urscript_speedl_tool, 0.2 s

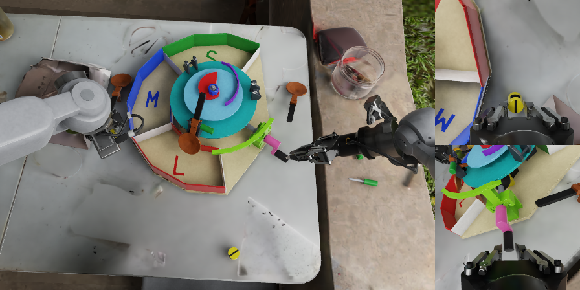R 183 848 309, -75 66 7, 51 51 69, 22. L -277 874 379, -12 97 23, -88 0 -48, 26. Camera 896, 0 93 37, 100 0 0

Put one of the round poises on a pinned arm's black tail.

speedl(in_tool([0.000, 0.000, 0.000, 0.00, 0.00, 0.00]), a=5) # right
rq_move(196) # right
speedl(in_tool([-0.006, -0.005, -0.014, 0.02, -0.01, 0.00]), a=5) # left
rq_move(255) # left
